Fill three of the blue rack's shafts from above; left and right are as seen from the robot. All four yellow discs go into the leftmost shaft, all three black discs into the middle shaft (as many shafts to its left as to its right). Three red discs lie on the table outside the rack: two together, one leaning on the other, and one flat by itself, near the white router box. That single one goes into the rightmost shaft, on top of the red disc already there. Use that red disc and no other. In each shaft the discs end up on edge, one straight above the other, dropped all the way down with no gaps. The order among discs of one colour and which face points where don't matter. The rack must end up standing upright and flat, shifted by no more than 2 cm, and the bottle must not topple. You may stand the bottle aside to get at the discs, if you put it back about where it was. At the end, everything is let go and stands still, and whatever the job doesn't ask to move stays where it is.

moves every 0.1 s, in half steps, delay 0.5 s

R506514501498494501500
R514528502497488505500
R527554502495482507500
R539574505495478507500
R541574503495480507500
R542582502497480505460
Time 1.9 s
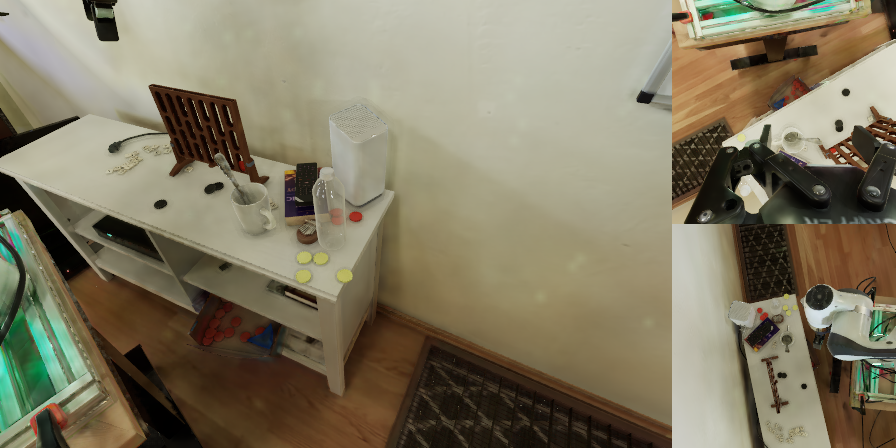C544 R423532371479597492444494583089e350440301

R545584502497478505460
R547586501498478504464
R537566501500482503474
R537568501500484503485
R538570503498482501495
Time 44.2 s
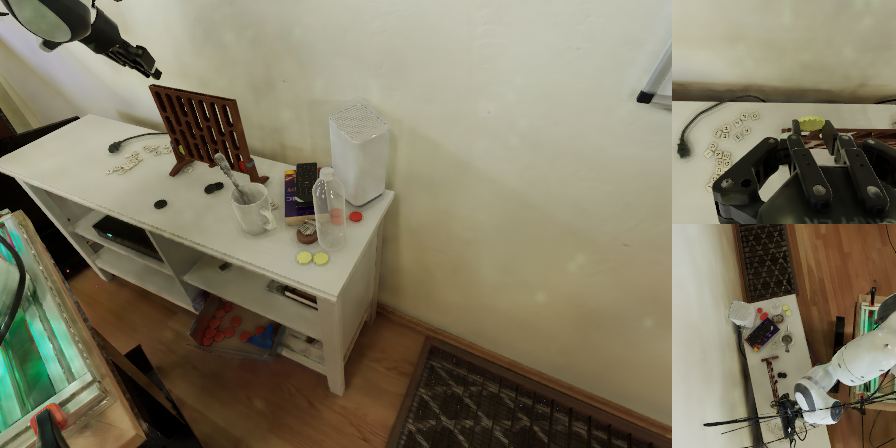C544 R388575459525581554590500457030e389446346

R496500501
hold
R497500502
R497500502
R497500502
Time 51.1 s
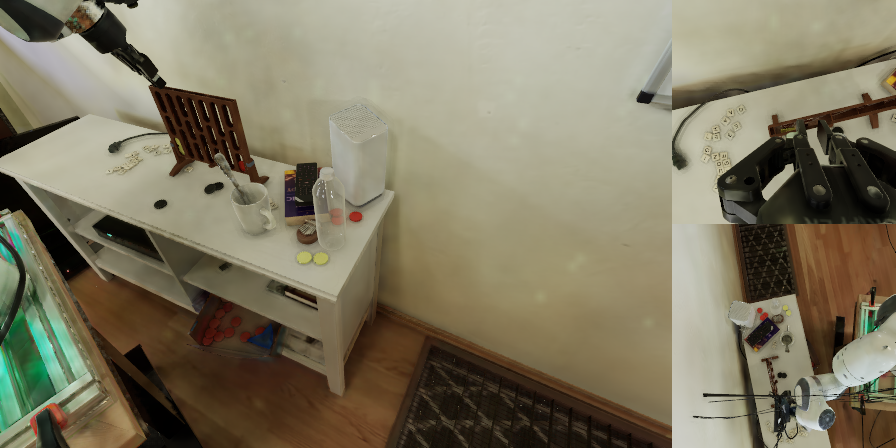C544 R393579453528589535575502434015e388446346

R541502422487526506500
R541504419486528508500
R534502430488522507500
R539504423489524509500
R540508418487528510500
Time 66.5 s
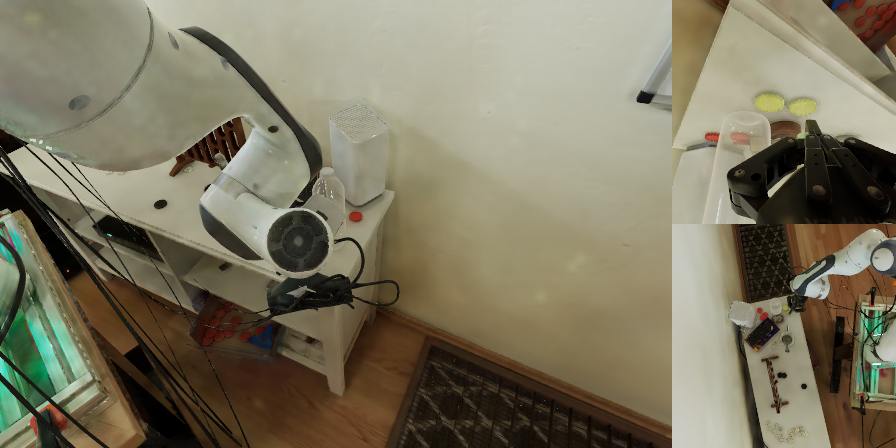C544 R475636369486576564402498481000e436489291

R504502499
R504500499
R504500499
hold
hold
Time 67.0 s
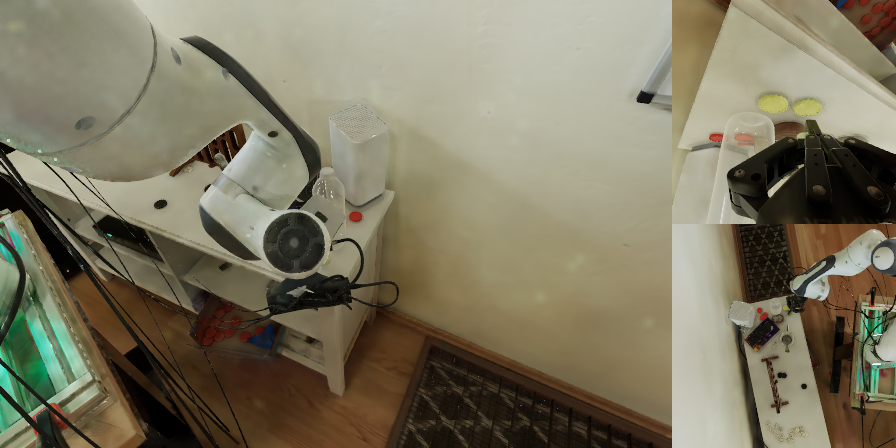C544 R476637370489575565401499484000e437491290

R503508500
R500514500
R500516500
R500520500
R499522498
R498524497
R496524495
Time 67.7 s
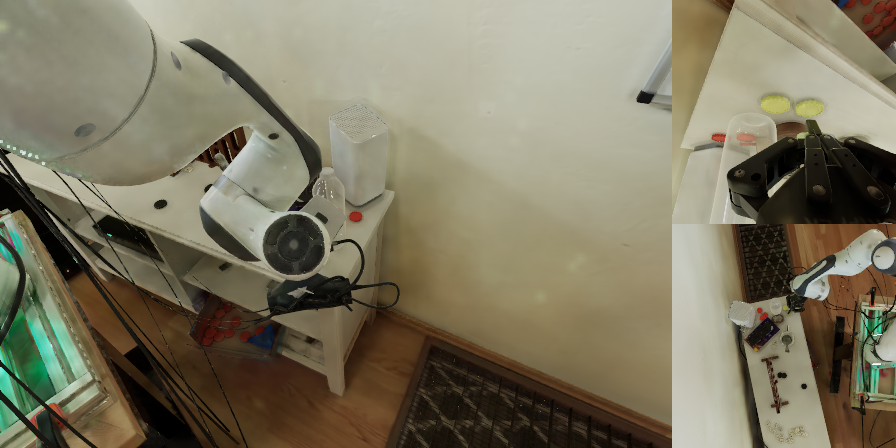C544 R477637370489575565401499484000e437491289

R496522495
R498518494
R499514493
R498512491
R498510491
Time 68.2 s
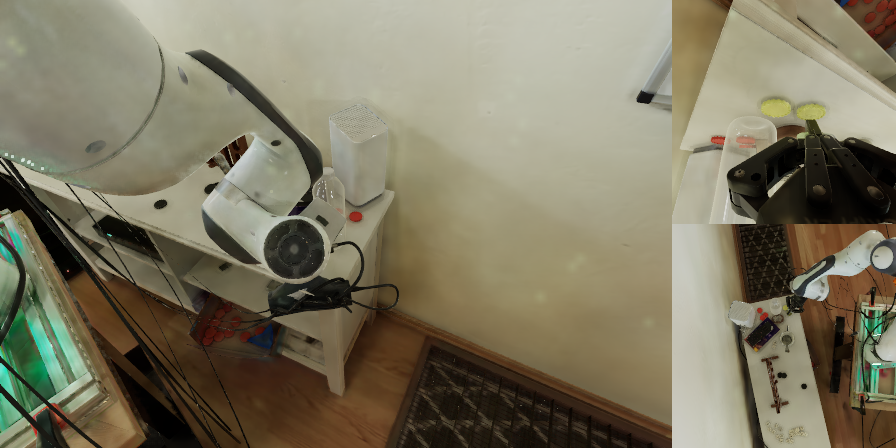C544 R477639371490575566401500485000e437493289

R498510494
R496508495
R496508495
R489508499
R482508504
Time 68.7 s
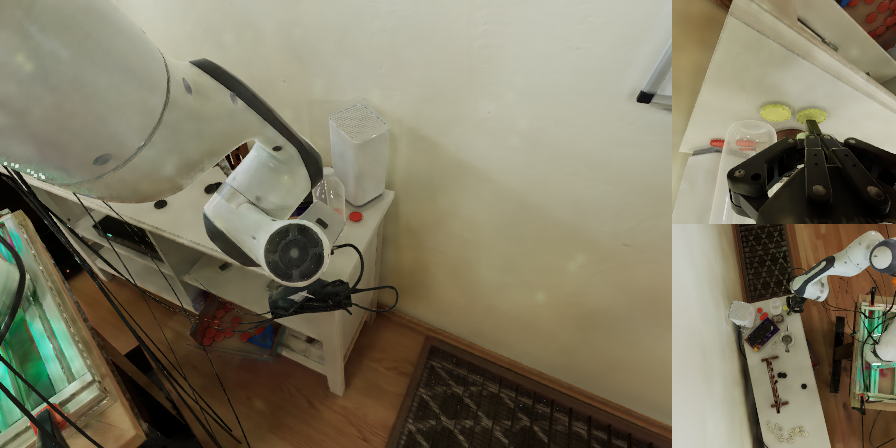C544 R477640371490575566401500484000e438495288

R478508507
R477508506
R472508509
R467508513
R461508515
R458508518
R458508515
R464508513
R469508509
R472508507
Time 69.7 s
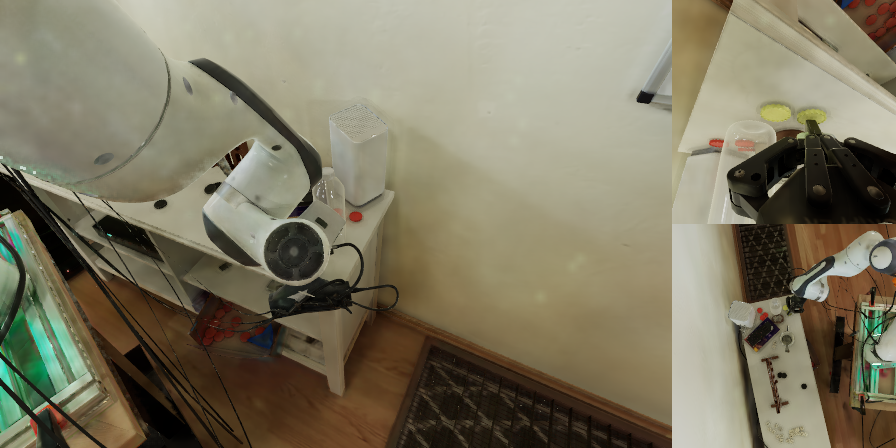C544 R477640371490575565401501484000e438495289

R475508507
R475508507
R475508507
R475508507
R487490503
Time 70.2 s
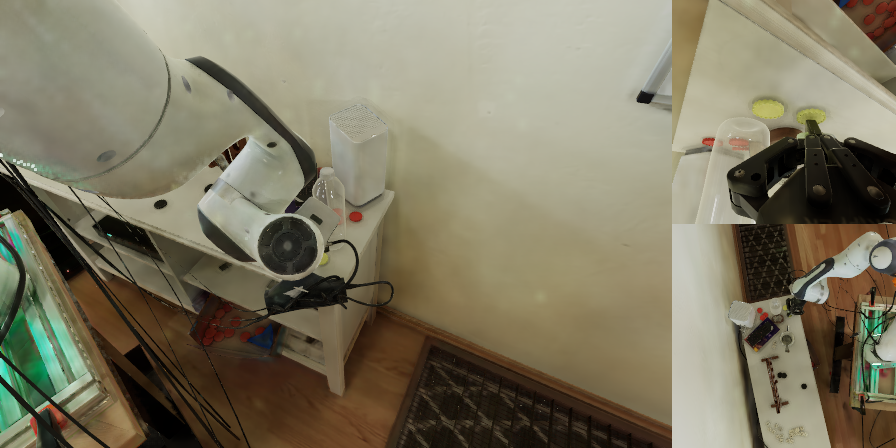C544 R475640372489575565401501483000e438494289

R499470498
R499464498500500503540
R499460498500500503540
R496466498501500504540
R490476497501500504536
R488480497502500506526
R486482498502500506516
R486482498502500506507
R487482500
R487482500
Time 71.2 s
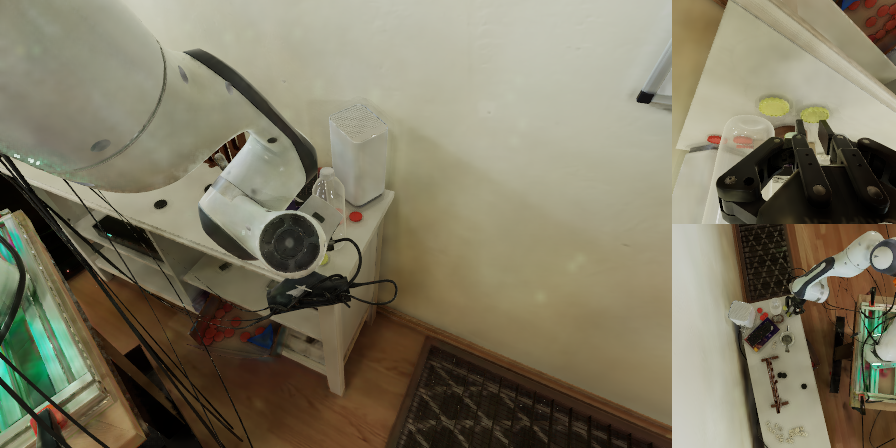C544 R477639371490576564401502483027e437493289

R487482500
R490482497
R492484496
R493488495
R494492499
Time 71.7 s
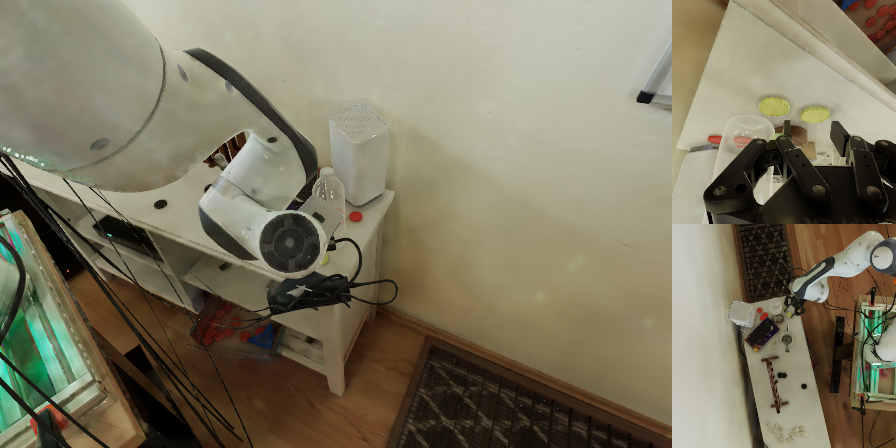C544 R476639371490576564401502483049e437493289

R496496501
R498498504
R501500504
R504500505
R504500505
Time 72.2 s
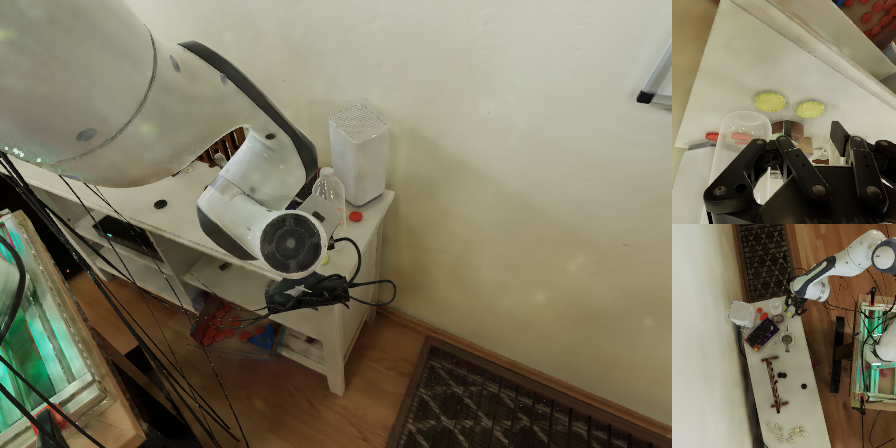C544 R475637371488575565401499483049e437491289

R504500502
R504502502
R503502500
R503502500
R503502500
R503502500
R503502500
R503502500
R503502500
R501502502
R501502502
R503510500
R504518499
R503522498
R505524496
R506526495
R506528495
R505530493
R505530493
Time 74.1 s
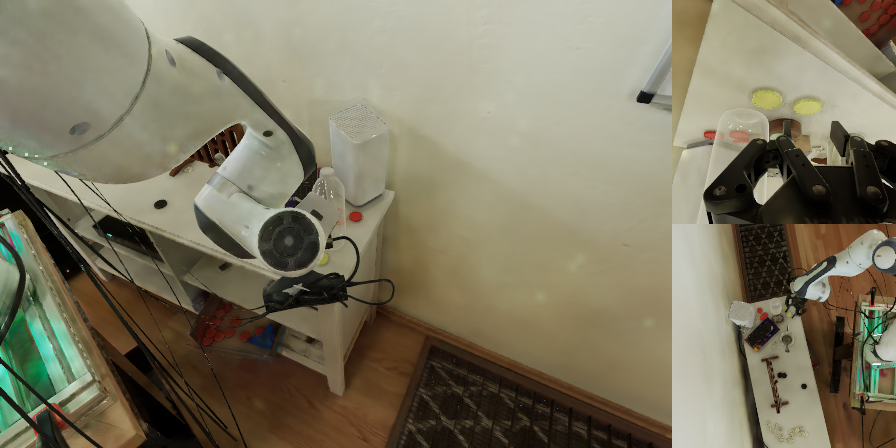C544 R475636371488575565401499483049e436491289

R505526493
R505522493
R503518495
R503516495
R502514496
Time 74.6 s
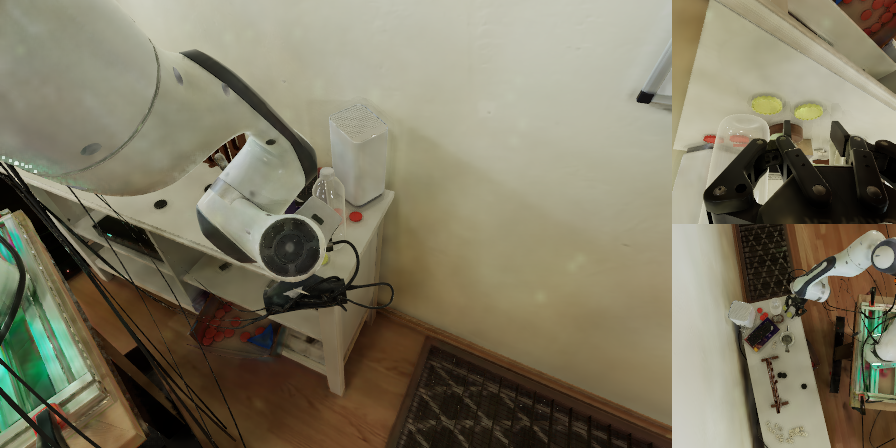C544 R475638371488574566401498484049e437493288

R500512497
R500508500
hold
hold
hold
